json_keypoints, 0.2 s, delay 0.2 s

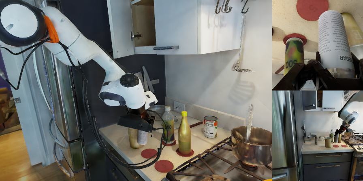R 653 -58 167, 52 27 -81, -26 95 14, 53. Camera -1 -569 565, 75 62 -25, 62 -78 -9
{"arm": {"points": [590.9, -89.7, 264.9, 662.8, -92.4, 162.3, 643.6, -23.2, 172.6]}}

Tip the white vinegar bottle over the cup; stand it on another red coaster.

{"arm": {"points": [598.4, -97.0, 226.8, 671.9, -90.6, 130.9, 662.5, -60.2, 130.9]}}
